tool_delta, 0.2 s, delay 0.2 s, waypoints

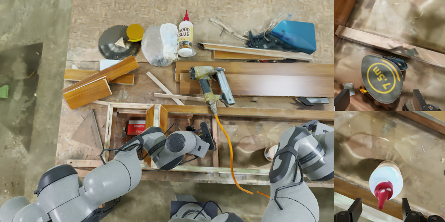R 523 1092 57, 0 100 -1, 93 0 36, 59. L 148 1241 118, 36 93 10, 28 0 -96, 88. Camera 1323, 0 98 21, 100 0 0

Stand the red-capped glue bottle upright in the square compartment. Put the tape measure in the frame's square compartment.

R499499542499500499501 L504498545501500499499
